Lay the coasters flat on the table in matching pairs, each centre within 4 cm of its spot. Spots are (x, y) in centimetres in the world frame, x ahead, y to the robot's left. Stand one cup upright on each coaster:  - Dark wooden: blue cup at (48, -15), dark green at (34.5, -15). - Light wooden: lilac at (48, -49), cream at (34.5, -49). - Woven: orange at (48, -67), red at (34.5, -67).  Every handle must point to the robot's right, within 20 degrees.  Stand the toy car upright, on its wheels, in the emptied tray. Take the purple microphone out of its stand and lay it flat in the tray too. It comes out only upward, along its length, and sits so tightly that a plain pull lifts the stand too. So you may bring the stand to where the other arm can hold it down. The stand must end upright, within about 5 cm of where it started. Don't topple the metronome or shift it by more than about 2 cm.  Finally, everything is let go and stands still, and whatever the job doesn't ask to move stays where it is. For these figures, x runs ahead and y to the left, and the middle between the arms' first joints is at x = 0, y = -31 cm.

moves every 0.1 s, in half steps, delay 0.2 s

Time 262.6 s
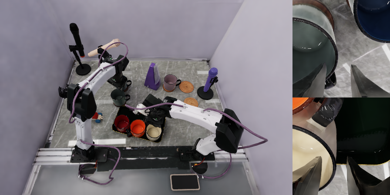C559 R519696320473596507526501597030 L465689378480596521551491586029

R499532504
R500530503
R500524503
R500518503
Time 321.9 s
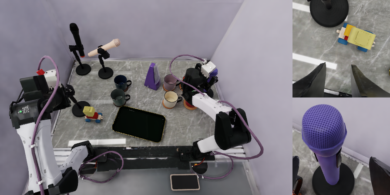C559 R600655377587502550550494414080 L412643328482572567596499527029

R508494527504492501500
R508492527504492501500
R508492524504492501500
R508488524504492501500
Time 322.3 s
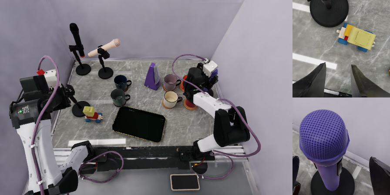C559 R603656379586502550551493414080 L412643328482572567596499527029

R504490523504492501500
R499490518504494501500
R496490516504494501500
R495490514504494501500
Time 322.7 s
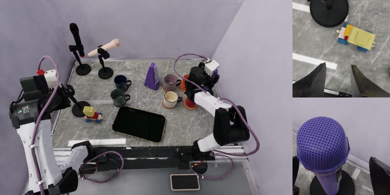C559 R605656380586502551551493414080 L412643328482572567596499527029

R495490514504494501500
R495490514504494501500
R495490511504496501500
R496494507
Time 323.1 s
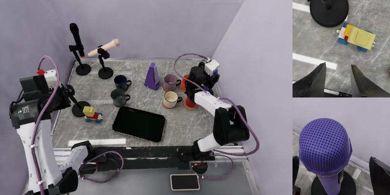C559 R605656381586502552552494415080 L412643328482572567596499527029

R497498503
hold
hold
hold
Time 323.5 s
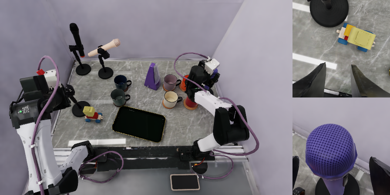C559 R604655382585502553553495415080 L412643328482572567596499527029

R500502500500500500460
R500502500500500500460
R500502500500500500460
R499502499500500500460
